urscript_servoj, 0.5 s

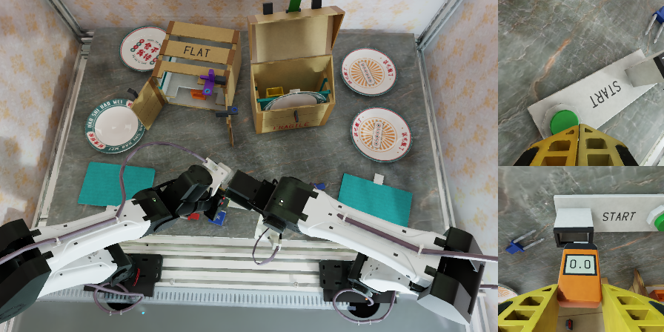R joints 63 85 65 -62 21 -109, 177 -79 132, 37 -4 -93, 15 99 2, 33. L joints -47 77 29 -2 7 -20, 191 45 50, 31 -56 -77, -57 -76 32, 0. Camera 10 -29 844, 32 2 -95, 3 -100 -1
servoj([1.0995, 1.4781, 1.1357, -1.0850, 0.3640, -1.9102]) # right
rq_move(165) # right
servoj([-0.8155, 1.3444, 0.5041, -0.0411, 0.1233, -0.3488]) # left
rq_move(255) # left

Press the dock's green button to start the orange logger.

servoj([1.1074, 1.4598, 1.1316, -1.1029, 0.3893, -1.9110]) # right
rq_move(255) # right
servoj([-0.8093, 1.3254, 0.5133, -0.0678, 0.1101, -0.3589]) # left
